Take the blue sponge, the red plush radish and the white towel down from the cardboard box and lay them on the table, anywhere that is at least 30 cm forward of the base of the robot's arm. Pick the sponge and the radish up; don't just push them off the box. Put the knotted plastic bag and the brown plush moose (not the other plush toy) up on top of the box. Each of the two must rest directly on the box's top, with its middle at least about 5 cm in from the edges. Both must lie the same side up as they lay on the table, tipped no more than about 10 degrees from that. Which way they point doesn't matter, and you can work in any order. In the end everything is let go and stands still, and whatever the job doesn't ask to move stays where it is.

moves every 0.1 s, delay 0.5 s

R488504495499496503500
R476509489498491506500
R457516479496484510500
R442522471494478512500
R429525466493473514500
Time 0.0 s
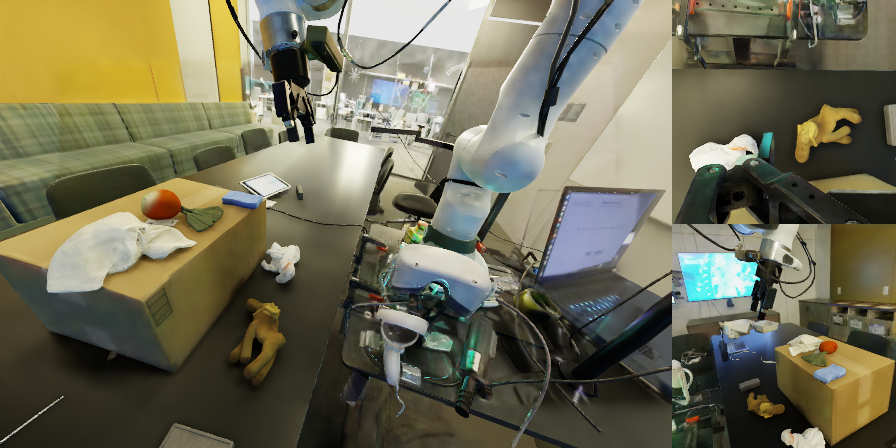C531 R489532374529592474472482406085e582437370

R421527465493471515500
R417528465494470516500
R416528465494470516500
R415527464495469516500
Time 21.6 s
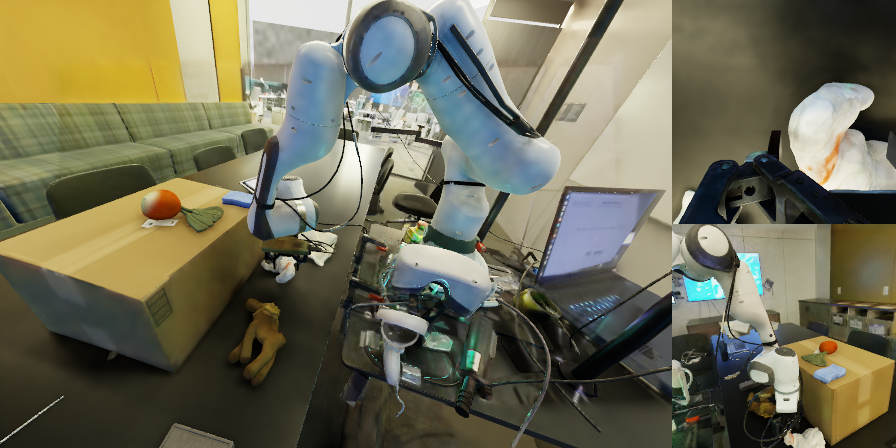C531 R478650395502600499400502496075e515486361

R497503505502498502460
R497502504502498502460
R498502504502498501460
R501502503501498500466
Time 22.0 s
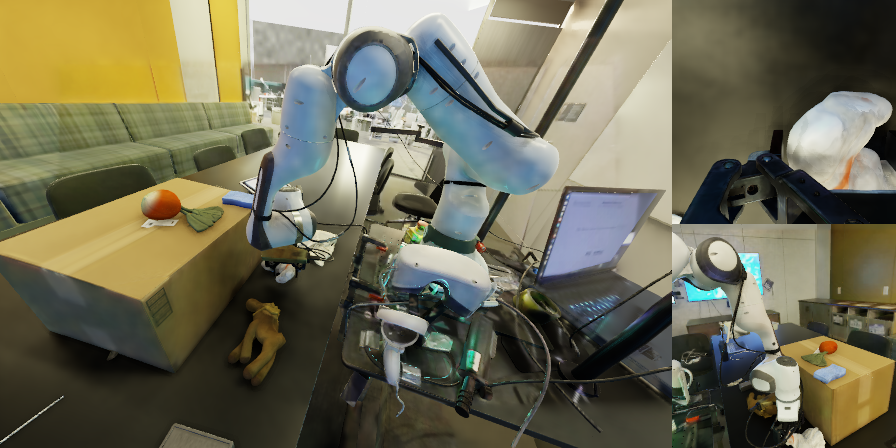C531 R478657395502600499400502496062e513492363

R502503502500499500476
R504504502500499500484
R505506502500500499491
R505491502501500499491
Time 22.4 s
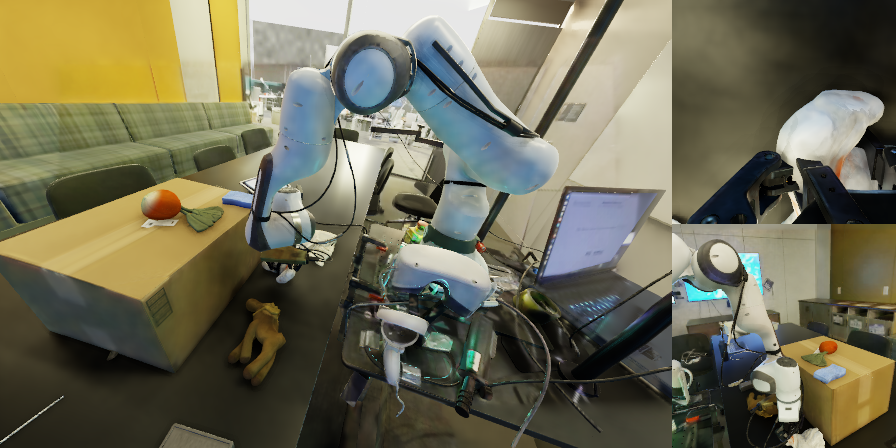C531 R476657395500600500400500495024e512493363

R505477502501500499491
R505457502
R505439501
R506430497
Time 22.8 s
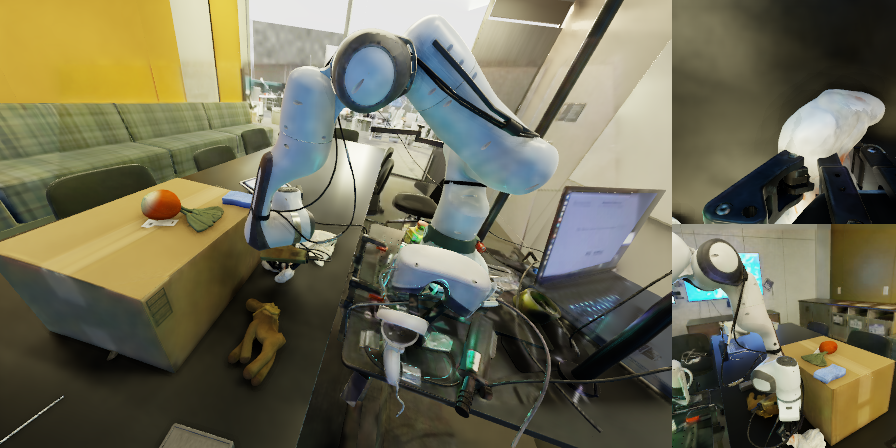C531 R475656395499600500400499495009e512492364

R508429492
R511446490498501498491
R514464491498501498491
R514479493498501497491
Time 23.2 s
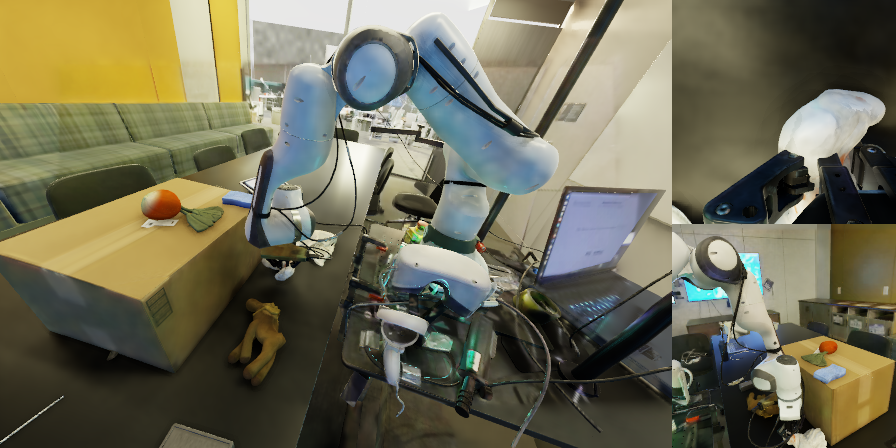C531 R475653397499600501400499494009e514490363

R513487495499501497491
R511490496499501497491
R509490495
R506490495
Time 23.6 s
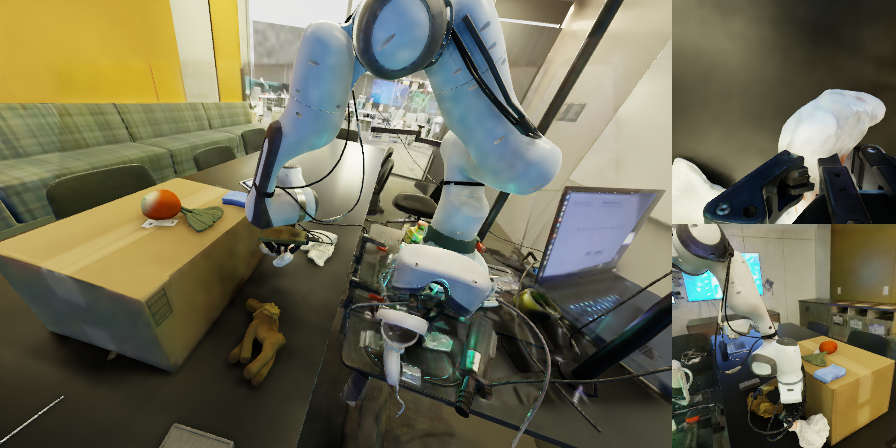C531 R473638397498600501400498493009e519478359

R504492496
R502494498
R501498500
R500500501
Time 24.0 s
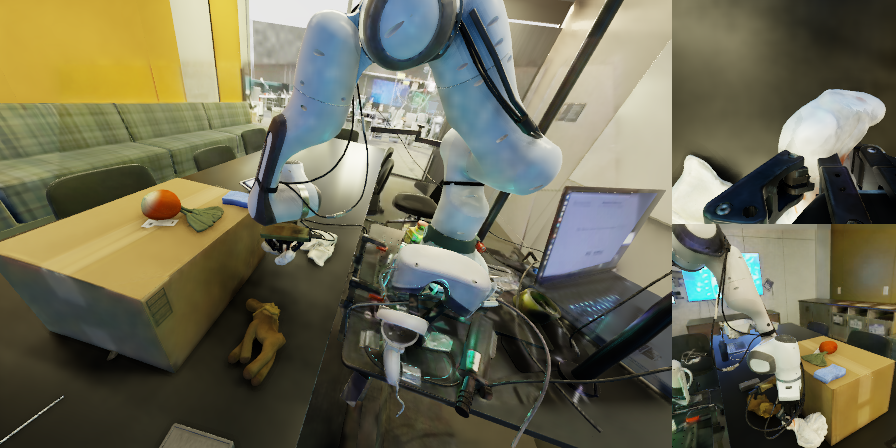C531 R476636397499600501400499494009e521475358

R499502501
R498502501
R498502501
R498502501
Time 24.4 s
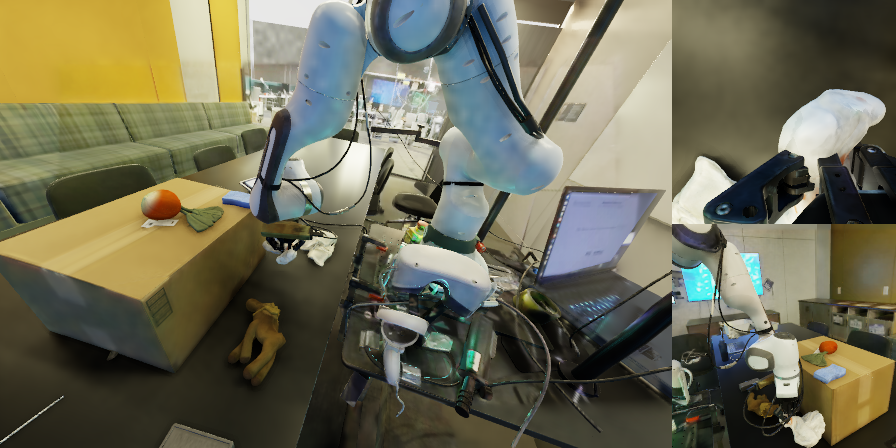C531 R477633395500600500400500494009e523473358

R498502501
R498502501
R498502501
R498502501
R505489499500498500491
R513476498500496500491
R525453495500493500491
R537433491500490500491
R547417485499488501491
R553409479497488501491
R558407475496488501491
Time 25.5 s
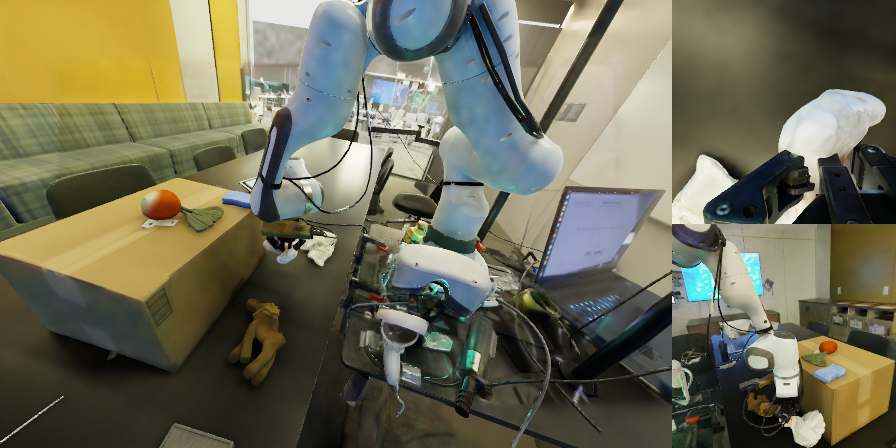C531 R477633396500600500400500493009e524471357

R561409471494488501491
R549411469492487501491e662450630
R538408470491484501491e665473636
R504410480492483502491e627485614
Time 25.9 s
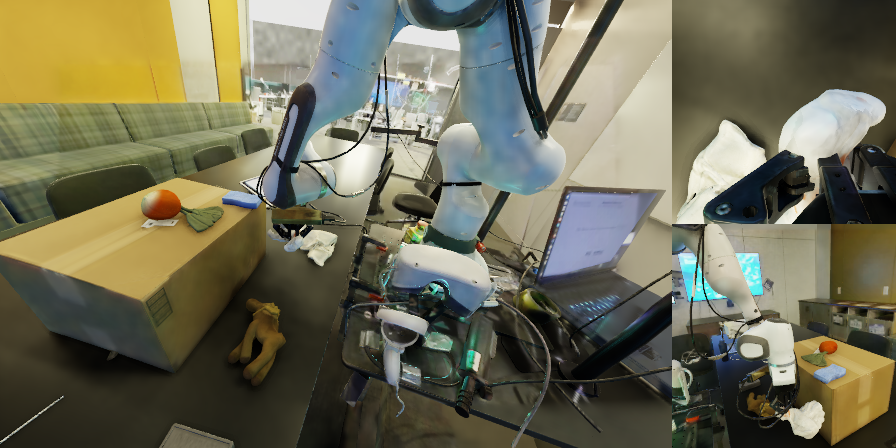C531 R483618398501600505401502483009e535460357

R469410493493482505491e589493585
R439415506494483506491e545499548
R421430513495485505491
R414448512498484502491
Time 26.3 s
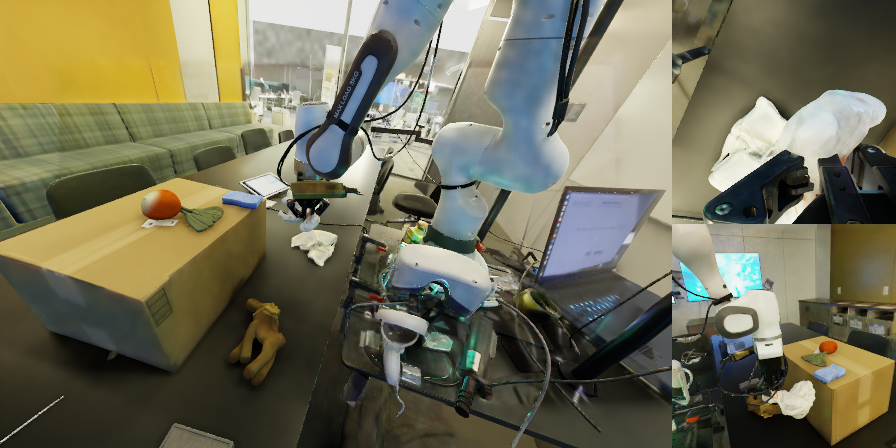C531 R495595396504600506404506471009e563443368

R410461509501483500491
R406466511504482499491
R402467516507482499491
R401469518509481498491
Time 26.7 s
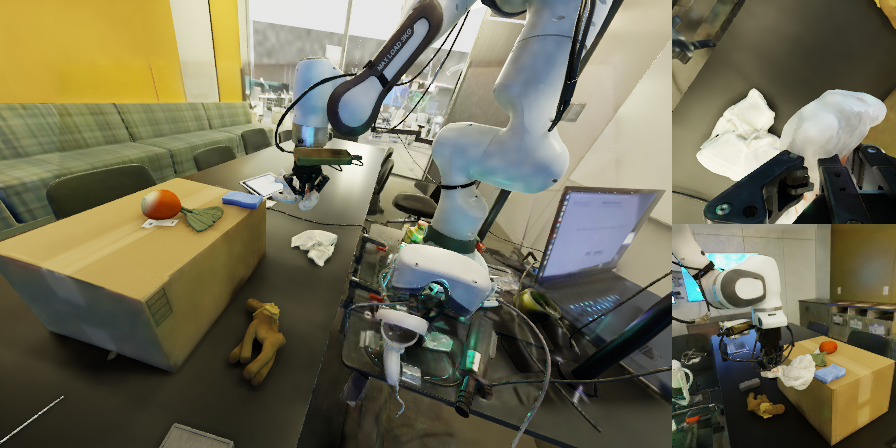C531 R487575396501600501409501459009e580439385

R403473518507481497491
R405476518505482497491e414554473
R405476518502483498491
R403477517501482498491
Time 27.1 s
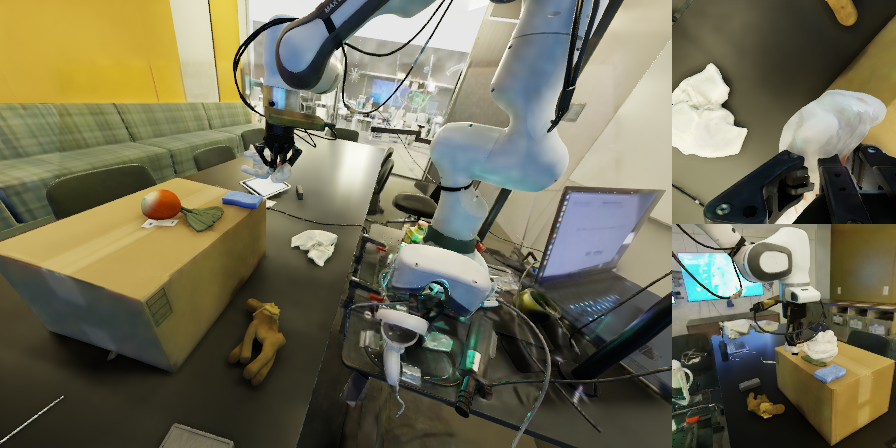C531 R461559400497600494415494447009e565442373

R403479515500482499491
R424489508500485499491
R433520504500483500491
R443547499499481500491
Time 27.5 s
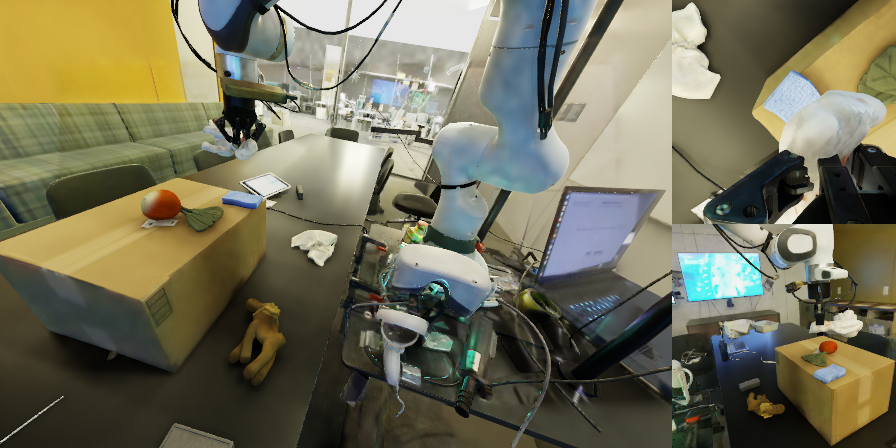C531 R439550405499600500423499436009e546450359

R458573496499480500491
R470589497499481500491
R478587497499483502491
R482579496498485503491
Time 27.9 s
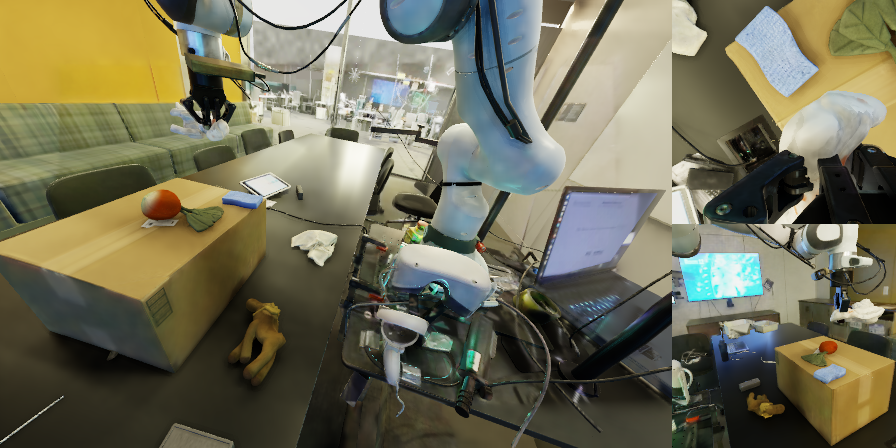C531 R419544411500600501431501428009e529465362

R485563495497487504491e488524507
R487551494497489504491e491518508
R488538494496492504491
R490530496497494504491
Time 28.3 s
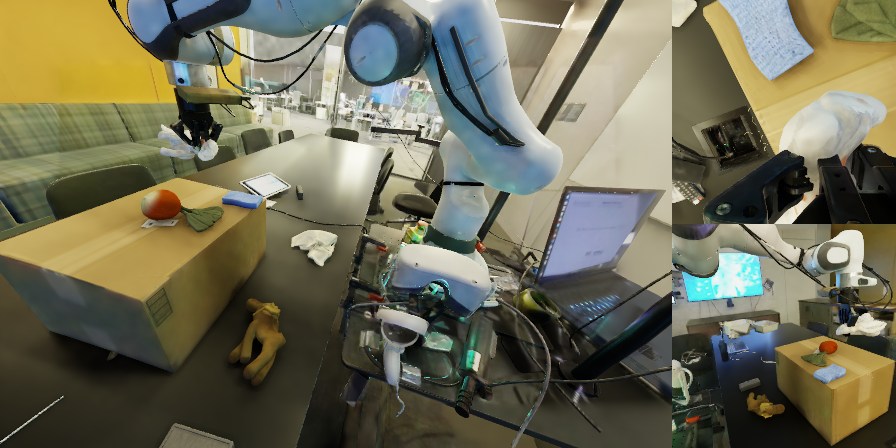C531 R410566412504600502444504417009e519478365

R490522496498496504491
R490519495498496504491
R491514494498497504491
R491510494498497503491
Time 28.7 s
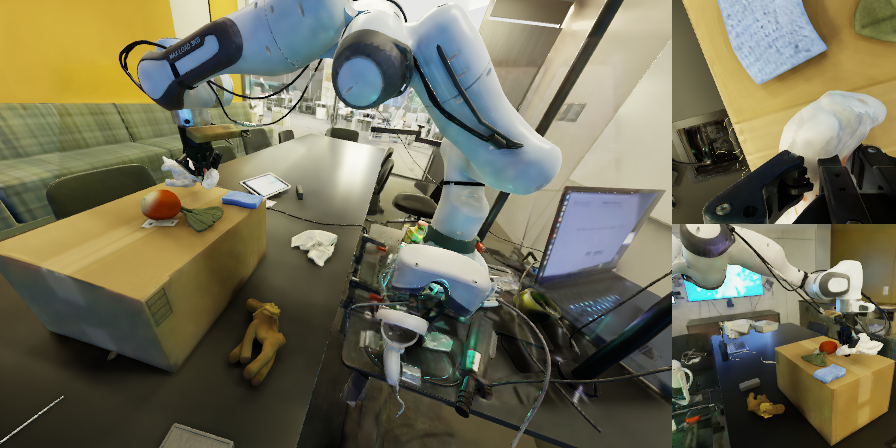C531 R409584411503600502452503413009e515486366

R491507495498497503491
R491505495498497503491
R491505495498497504540
R491505495498497504540
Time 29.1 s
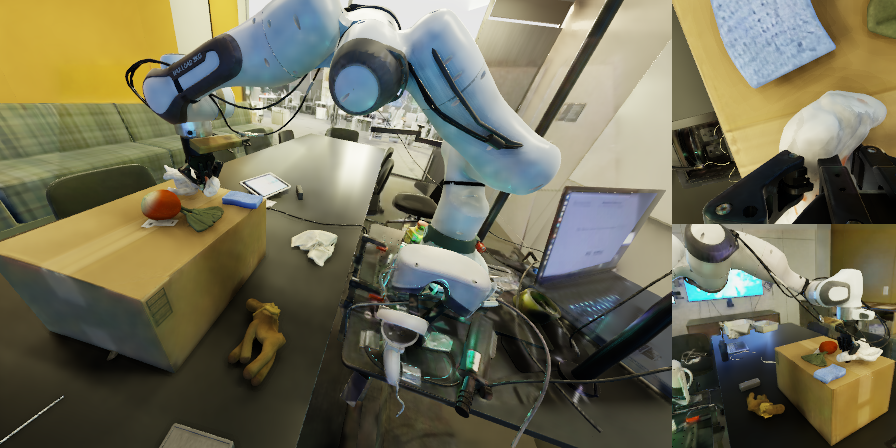C531 R409588412503600502452503412009e514488366

R492505495497497503540
R495504496498498502540
R497503498498499501540
R498501499499500501531
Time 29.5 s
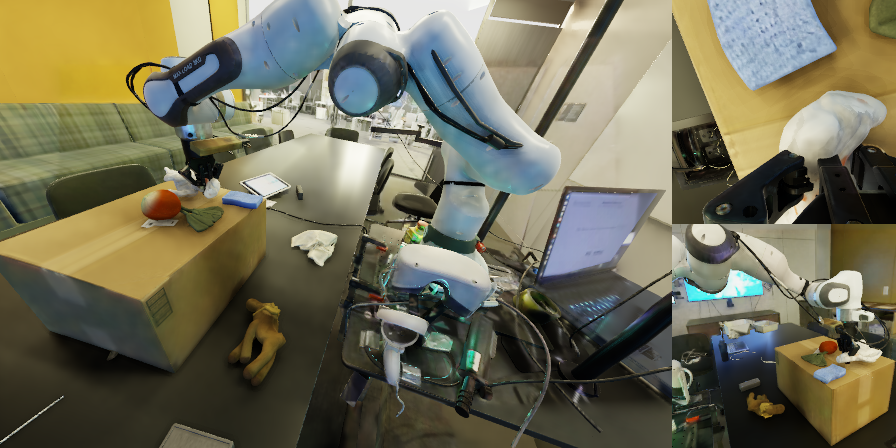C531 R409589412503600502453503412009e514488366

R498500499500500500522
R499499500500500500513
hold
hold
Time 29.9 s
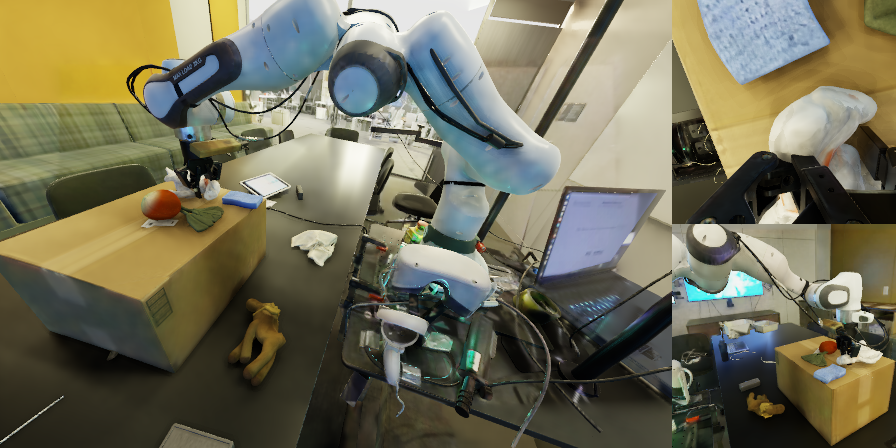C531 R407590410501600501455501411042e514489367

hold
R499485500
R499470500
R500445499501502500516
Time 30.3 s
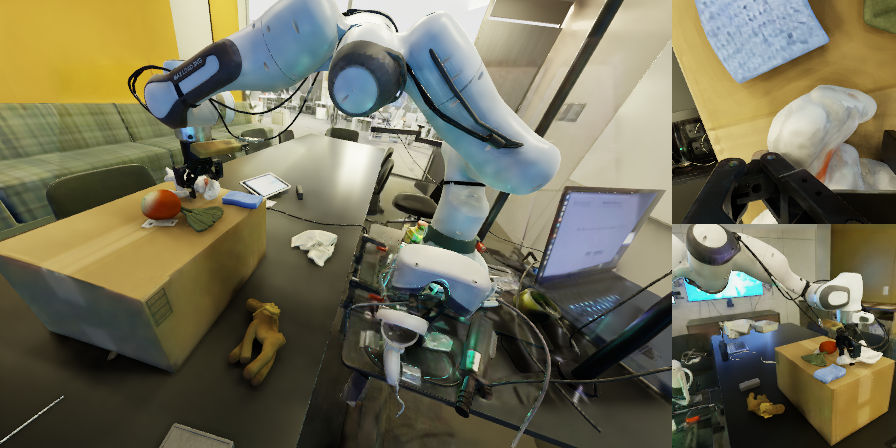C531 R407590410500600500455500411068e514489367

R504424498501504500516
R503415483503507501514
R502415467504511502505
R497446443505512502500
R495478427505512501500
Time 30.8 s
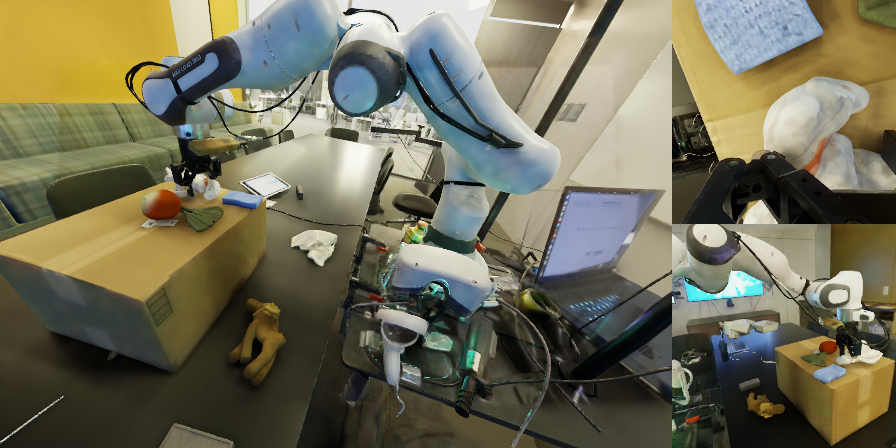C531 R405586410498600500456499410070e514487367

R496507428505510500500
R497523438505509500500
R498525461505509501500e502504478
R500524478505509501500e501504484
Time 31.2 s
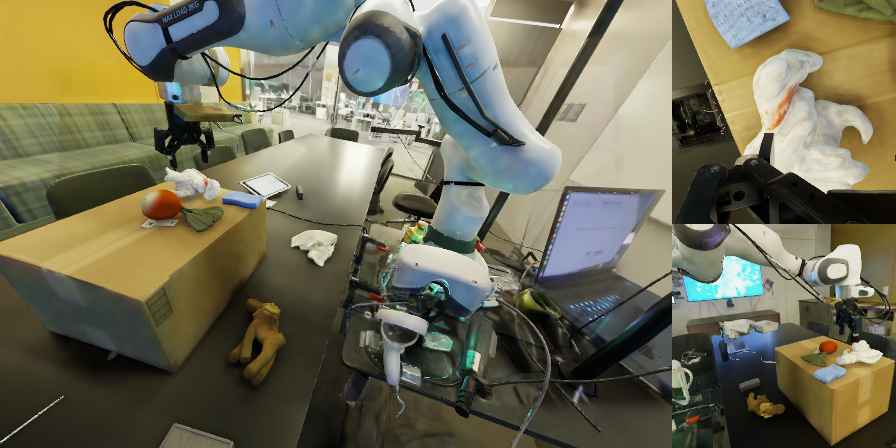C531 R401565405493600501452497412084e517480365

R503515494504507501500
R505507502503506500500
R506502505503504500500
R506499504503503499500
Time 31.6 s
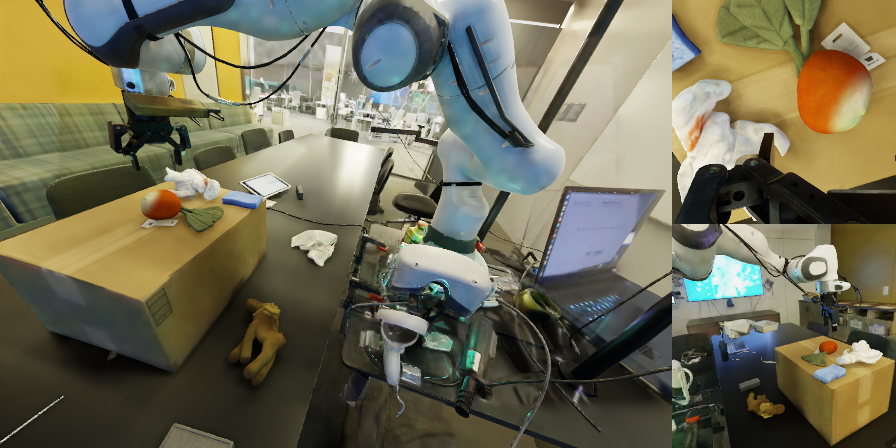C531 R397564379490600503445497416084e519479355

R507499504503503499500
R507499504503503499500
R506499502502503499500
R506499500
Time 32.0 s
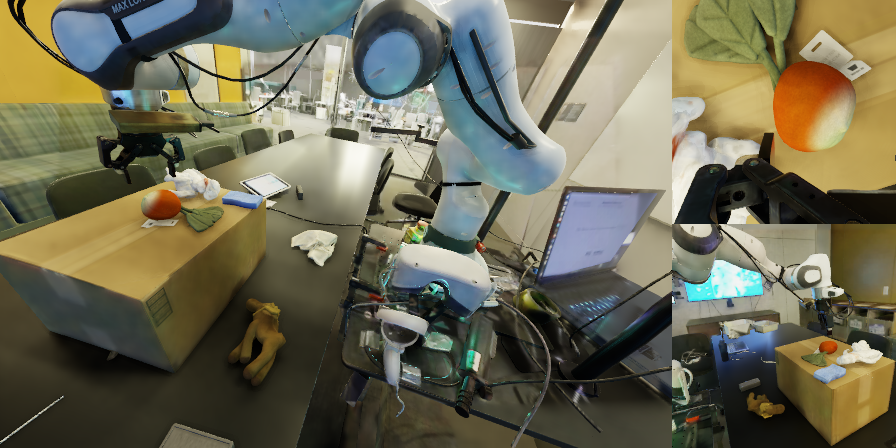C531 R396568377489599505442498418084e519481352

R505498499
R504497499
R502497500
R501498501
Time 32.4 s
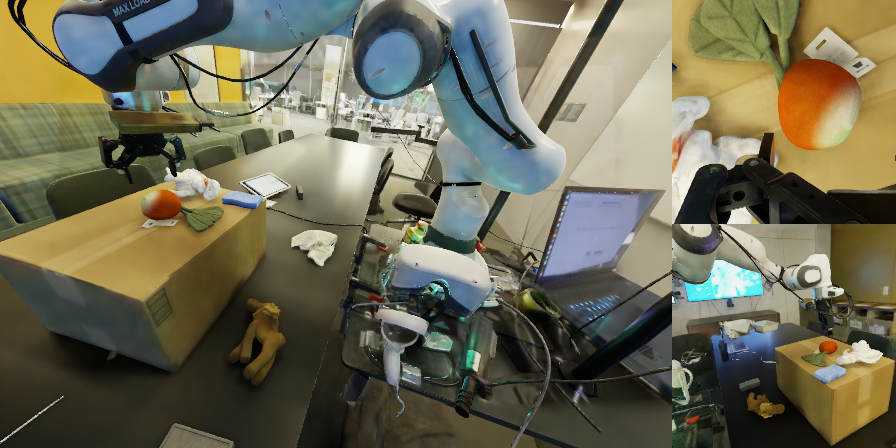C531 R396569378490599507441500419084e519480352

hold
hold
hold
hold
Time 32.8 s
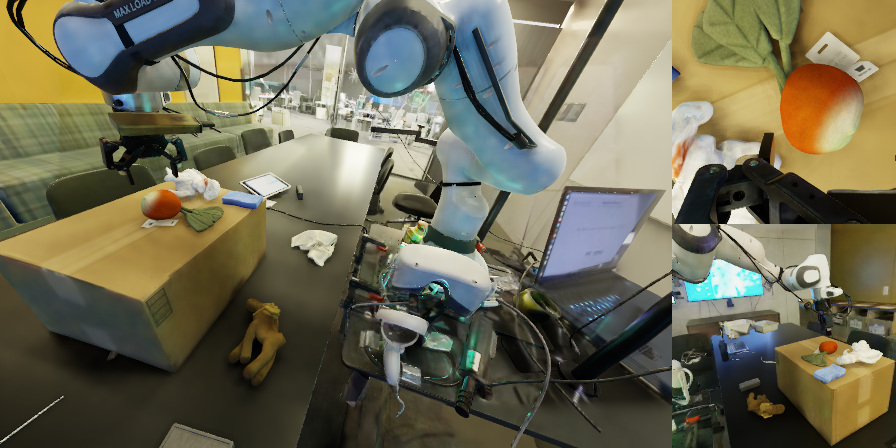C531 R397568377490599508440500420084e520480352

hold
R497516502500497500500
R495530503500494500500
R493543504500494500500
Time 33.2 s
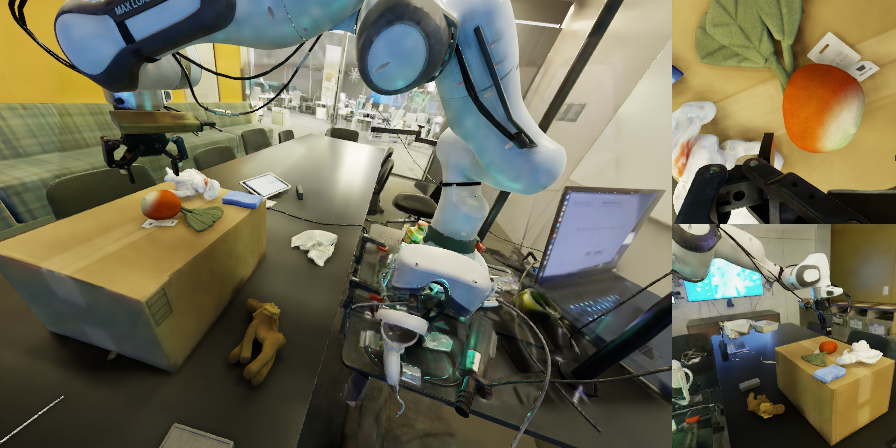C531 R397568378491599508440500420084e520480352

R491551503499495500500
R490548502498497501500
R489542502498497501500
R489532501497498501500
R489525499497498501500
R489517499497498501500
R489513499497498501500
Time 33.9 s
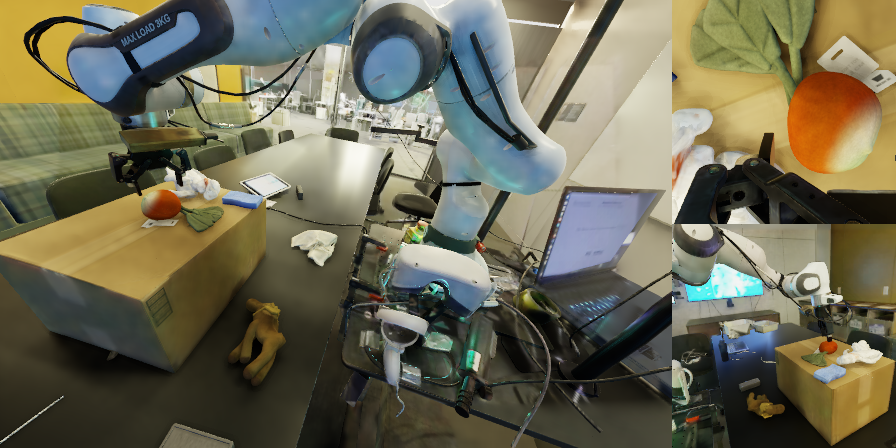C531 R398578379491599509442503419084e518483351

R489511500497498501460
R489510499496498501460
R490509499496498501460
R490509499496498501460
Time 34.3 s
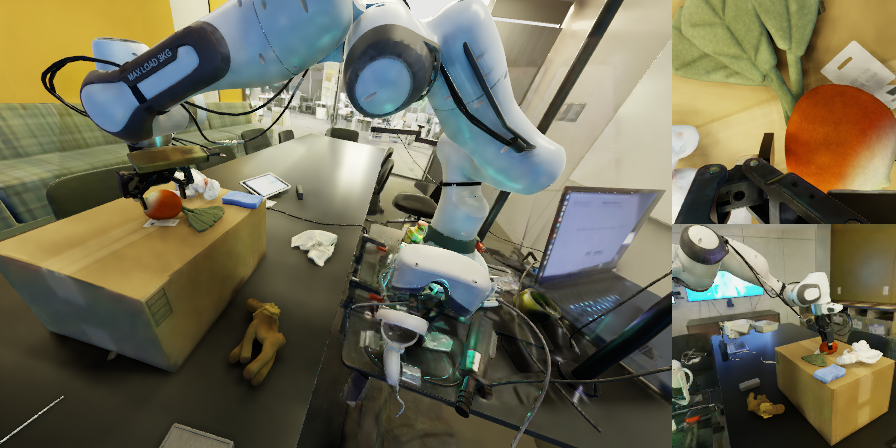C531 R397586380491599510442503418084e516487351

R490509499497498501460
R490509499497498501460
R492493498497498501460
R495477497
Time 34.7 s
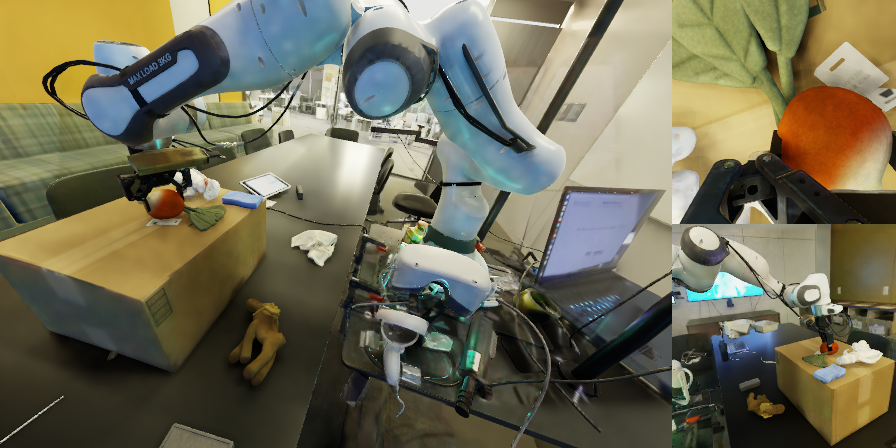C531 R397587380491599510442503418072e516487351

R498461496
R501451495
R505457496
R507466499
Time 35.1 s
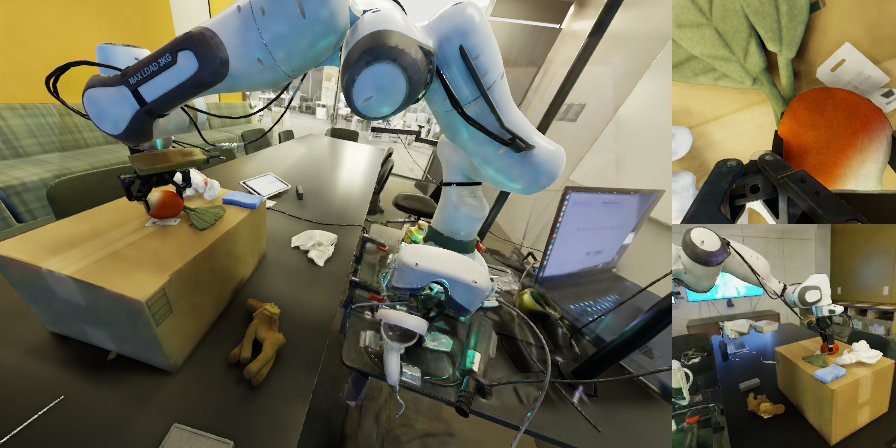C531 R396588380490599508443501418070e516488352

R509478501
R509487502
R509490502502500497490
R509490502502500497490
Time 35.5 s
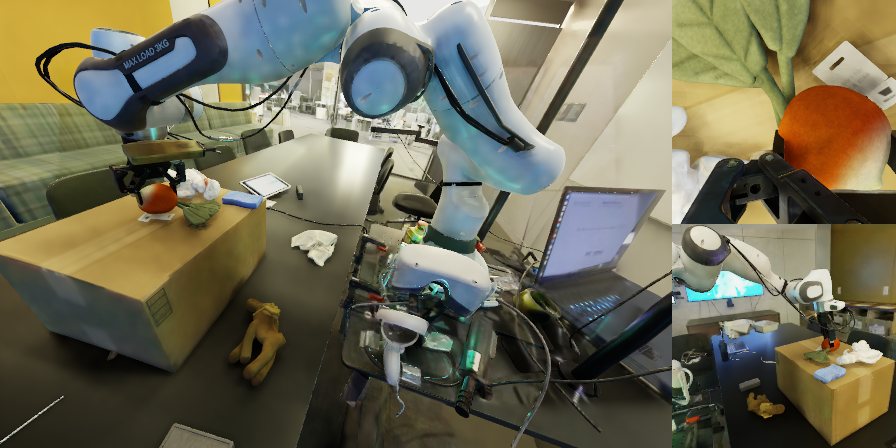C531 R393580379488599506444498417070e516487353

R507490501
R505490500
R503493499
R502497499
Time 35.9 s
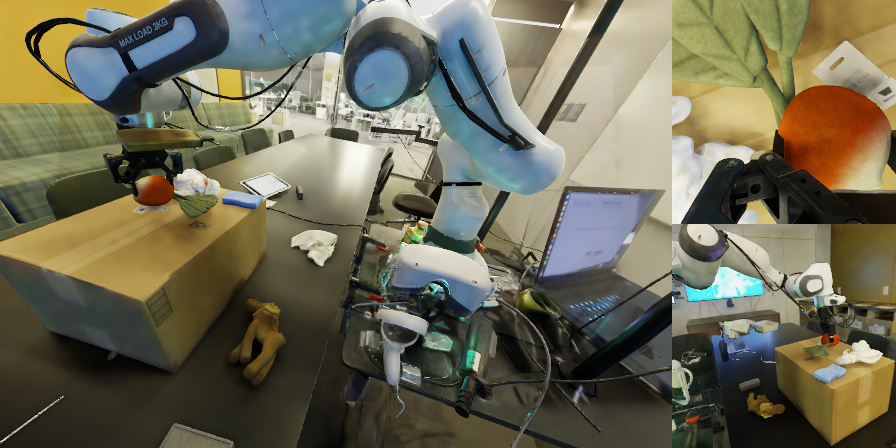C531 R393577379488599505444498417070e517485354

R502501499
R501503500
R501503501
R501503501
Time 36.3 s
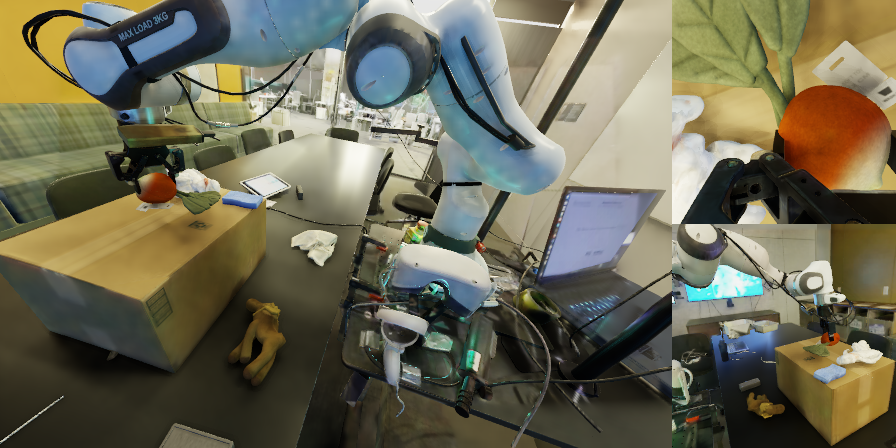C531 R395574379490599506444500417070e517484354

R501502501
hold
hold
hold
hold
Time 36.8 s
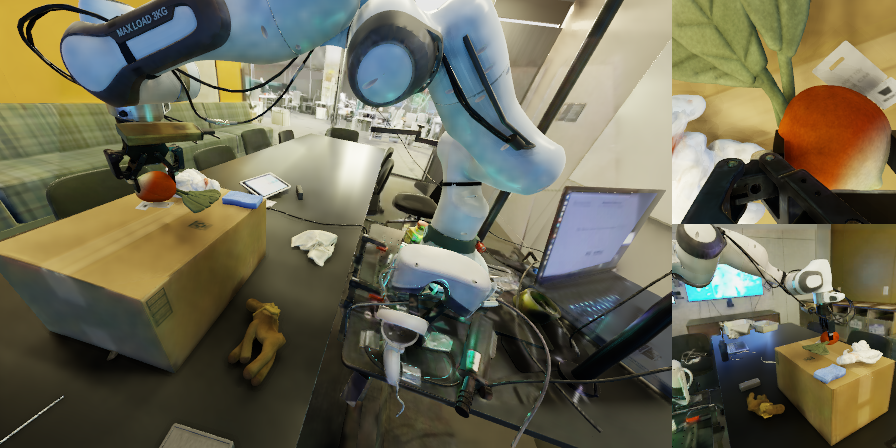C531 R395574379491599507444500417069e517483353

hold
hold
R513499501
R527499502500501501490
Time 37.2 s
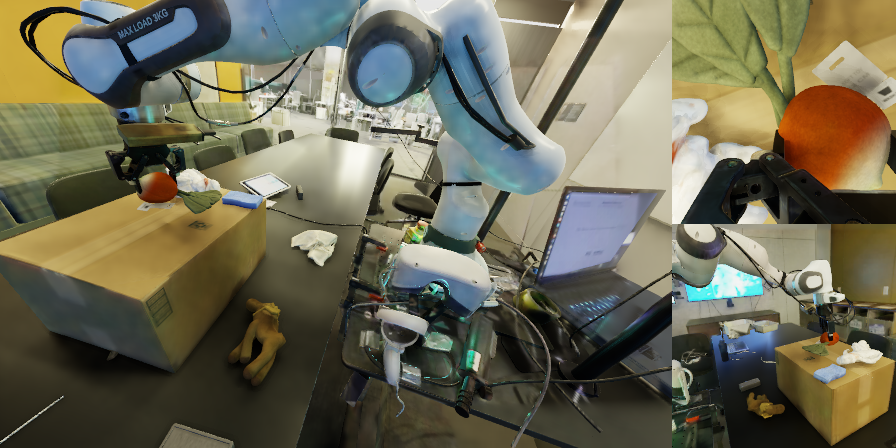C531 R396574379491599507444501417069e518483353

R553497503500502501490
R574495502499503500490
R591493501498503499490
R602493499497503499490
R607493498496503499490
R609493497495503500490
R608497496495503500490e577435536
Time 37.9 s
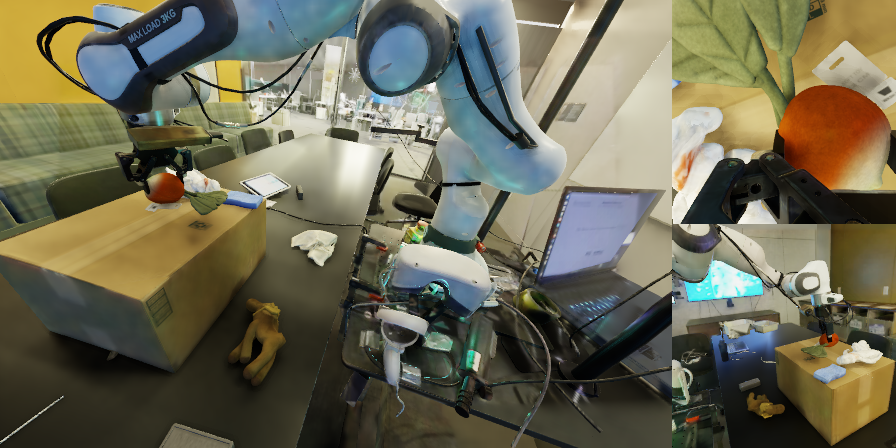C531 R401575381490599510442502419069e522477350

R606501495495504501490
R600514494494504501490
R594525493493505502490
R577545493493505502490
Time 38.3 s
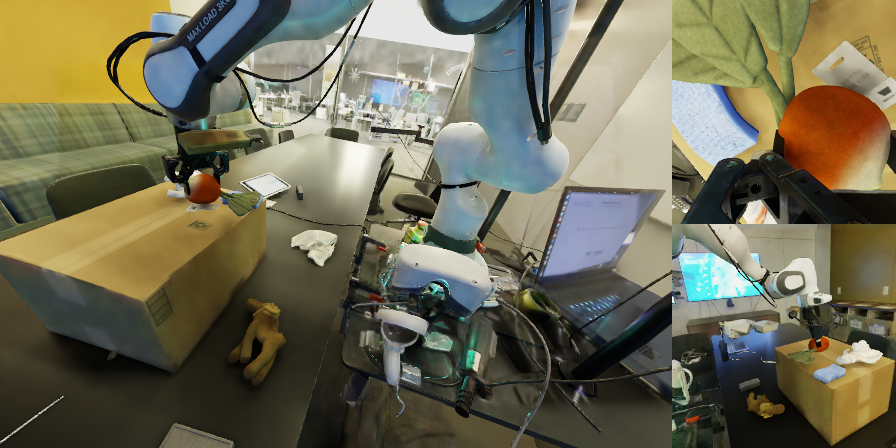C531 R426573384491599512438504421069e537460348

R560559494494505502490
R535572497497505502490
R515581502500505502490
R497589510502504501490
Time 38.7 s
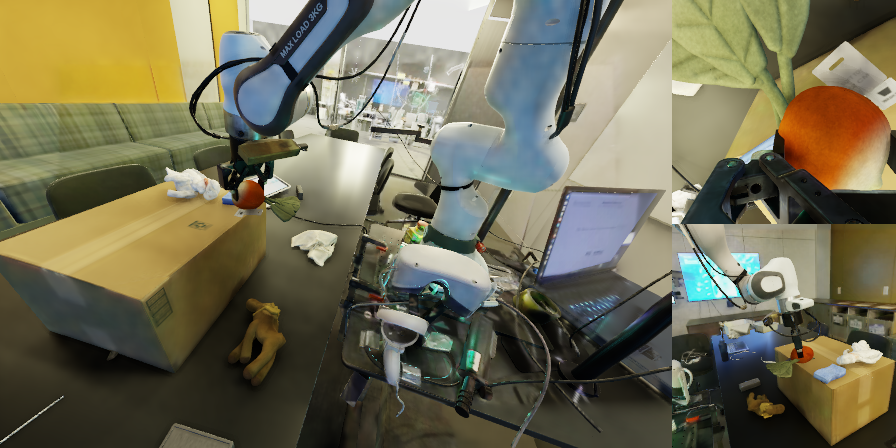C531 R455575387493599513435505425069e554446355

R488596514503503499490
R482599513503503498490
R476599511501503499490
R475592508500503500490e429575520
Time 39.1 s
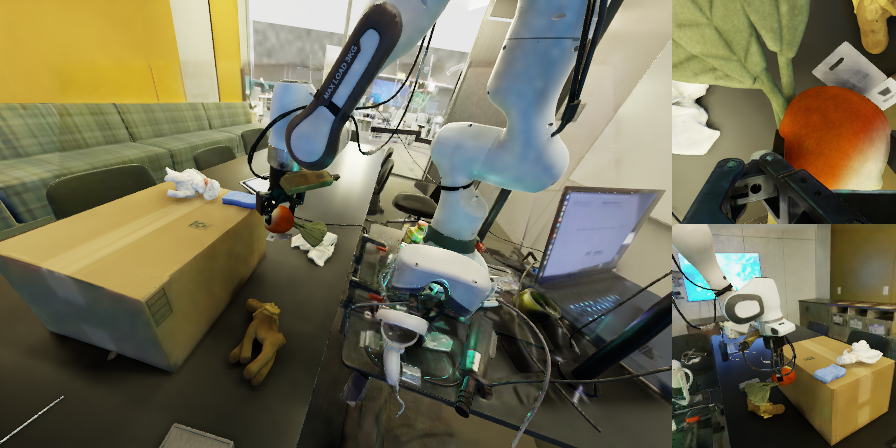C531 R474592383491599506430498429069e556445359

R476585506500503501490
R478571506499503501490
R479560504
R482548503
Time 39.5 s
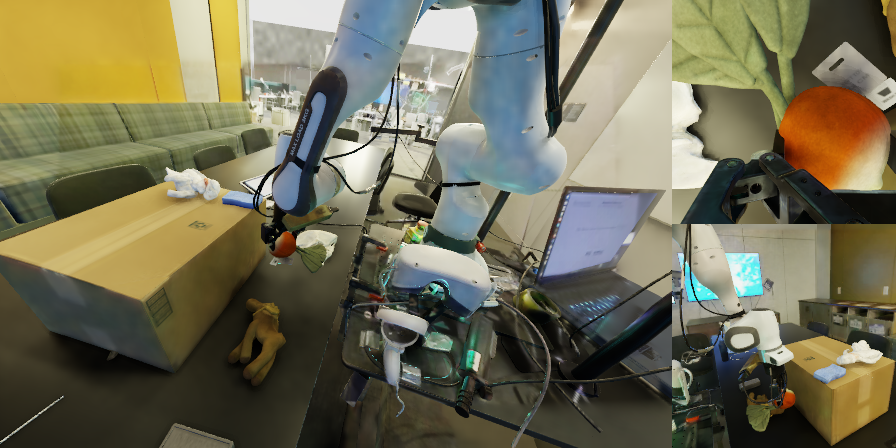C531 R475619385492599509426501432069e535461355

R484540502
R487531502
R489525502
R490518502
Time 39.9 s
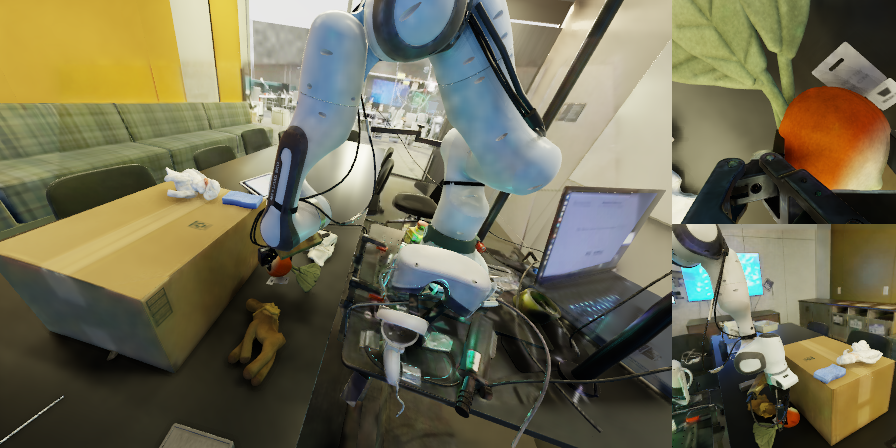C531 R473638386493599510425502434069e521476358

R491513502
R491510502
R492508501
R492507501499500501516
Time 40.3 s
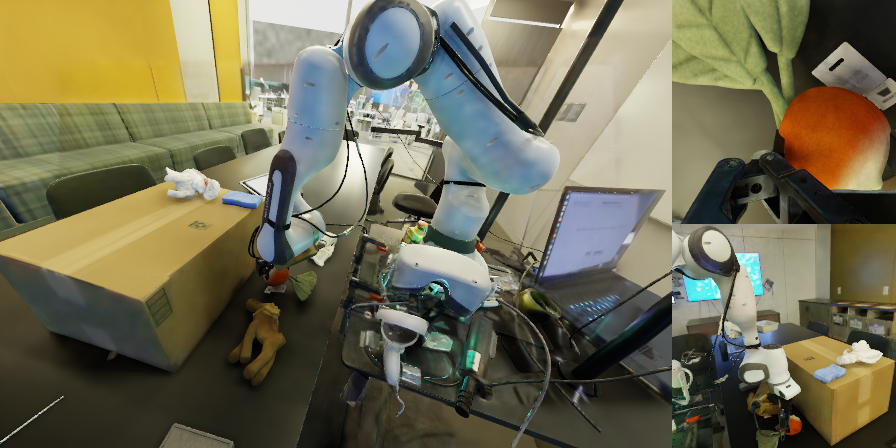C531 R471648387493599510424502435069e516485360

R493507501499500501516
R494507502499500501516
R496506501499500501510
R498504501
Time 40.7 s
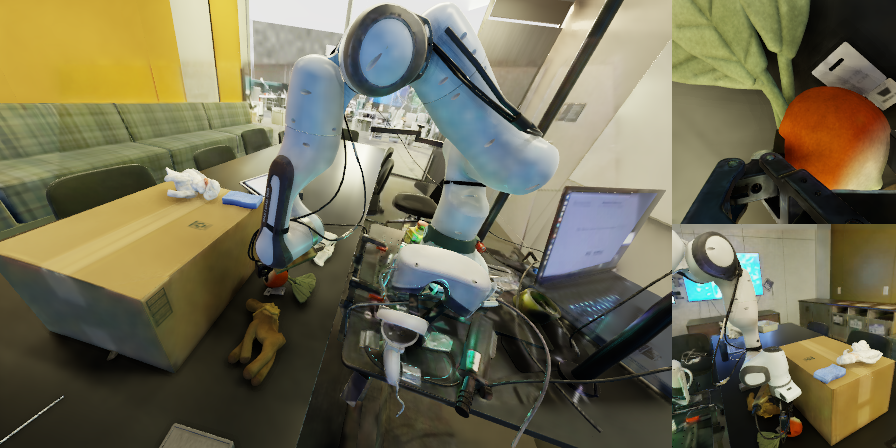C531 R470650387493599510424502435069e515487361

R500502501
hold
hold
R501499498
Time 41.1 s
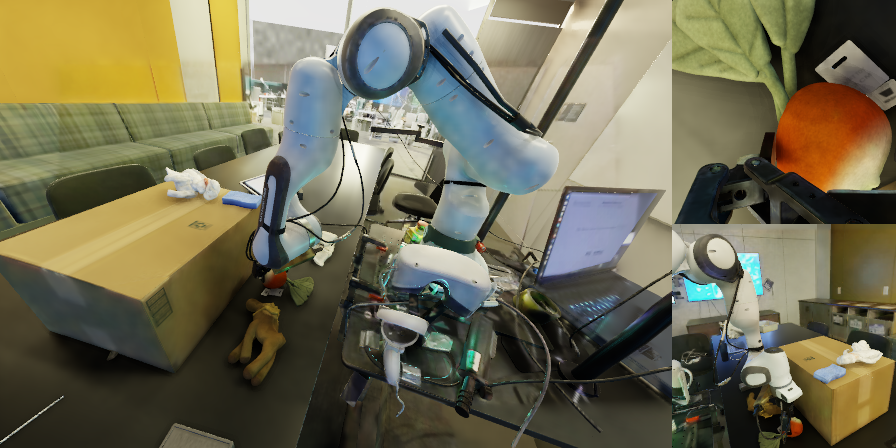C531 R469651387492599509424500435085e514488362

R501499499
hold
hold
hold
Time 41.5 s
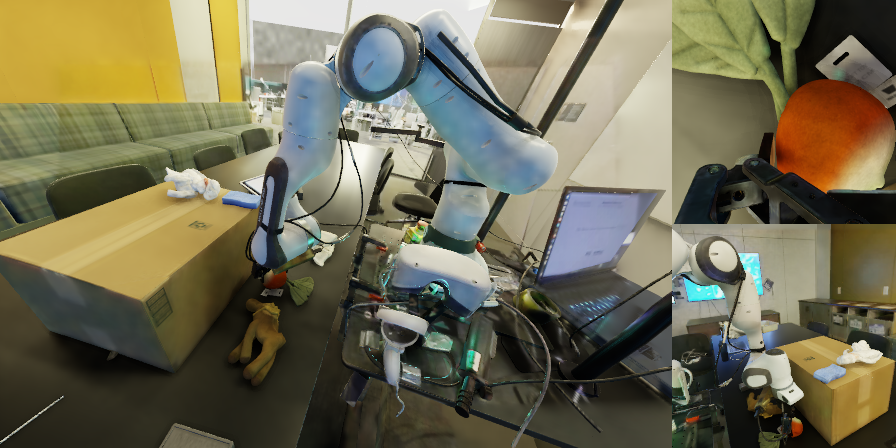C531 R468652387492599509424500435084e513489363

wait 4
R503483499
R504468497
R507458487498511499500
R510452476495523498500
R512457448492532497500
R513464426491537496500
R514471411492535496500
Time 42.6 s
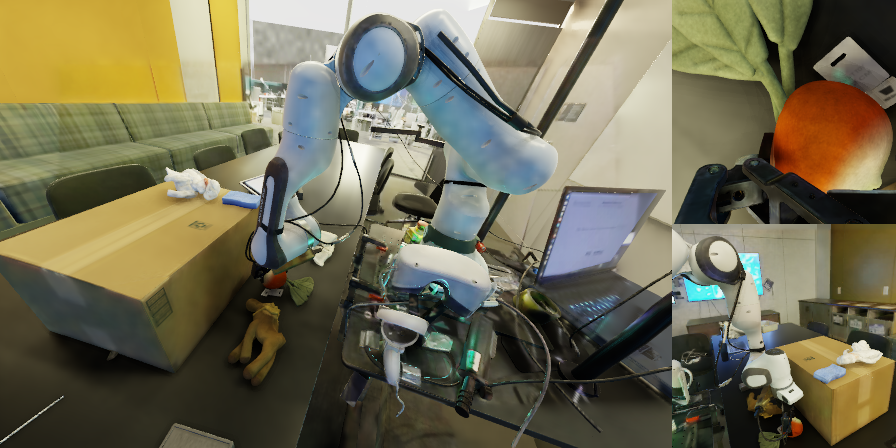C531 R468651387491599509424500435084e514488362

R515476407494532495500
R514481418496526496500
R512483431497521496500
R510486452497516496500
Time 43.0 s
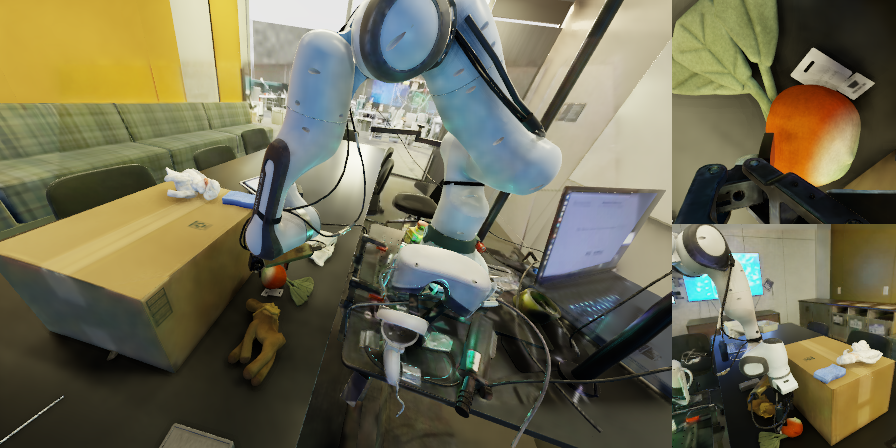C531 R468641380493600507413498451084e519481353

R508488468497513496500
R504491485498509497500
R502492495498506497500
R502494500498504497500
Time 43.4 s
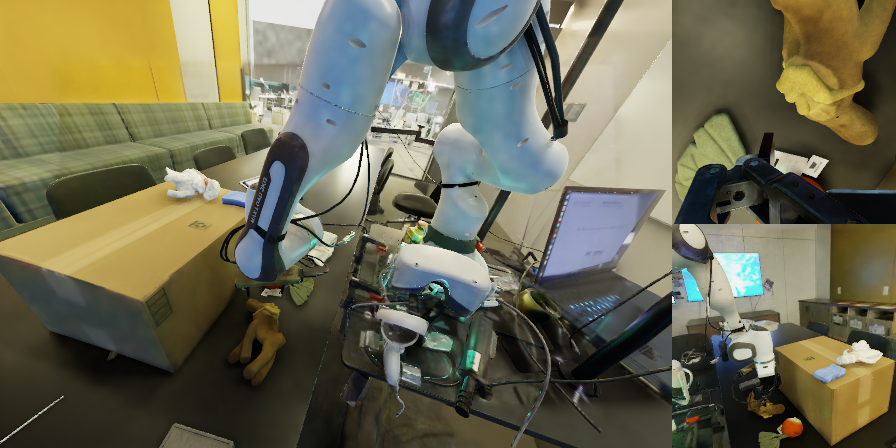C531 R471636352497600502403497478084e529476336

R502494500498503497500
R502495499498503498500
R502495497498503498500
R502495498499502498500
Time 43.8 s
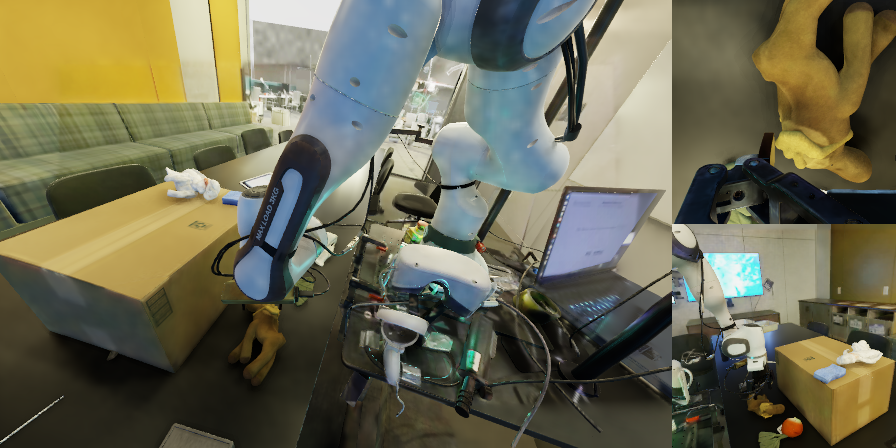C531 R472634341498600502401498488084e534474329

R501496498
R501497500
hold
hold
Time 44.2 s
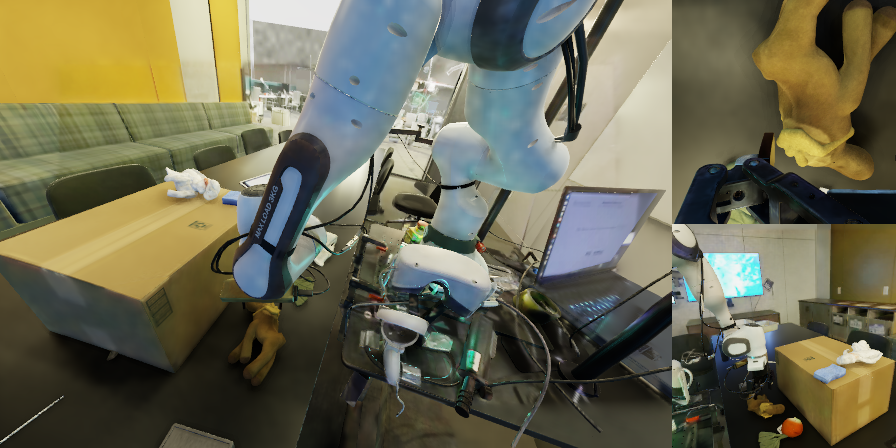C531 R472633342499600501401499490084e534474329

R502501501
R502501501
R501501502
R501501502
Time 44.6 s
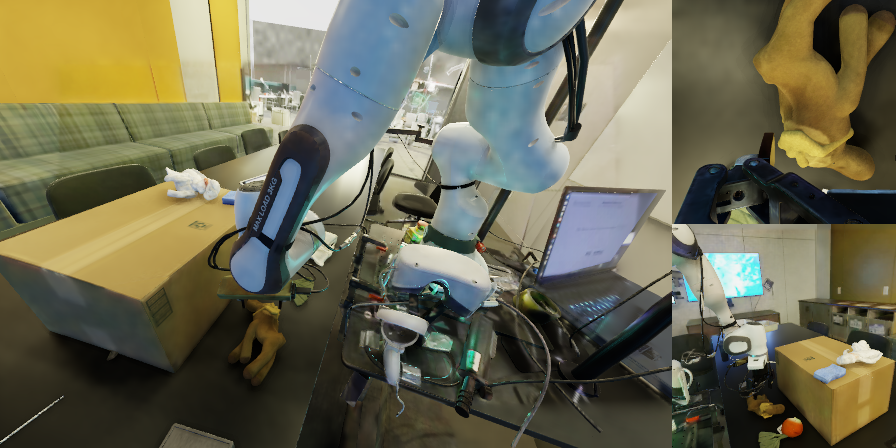C531 R472632341500600500400500492084e534473329

hold
hold
hold
hold
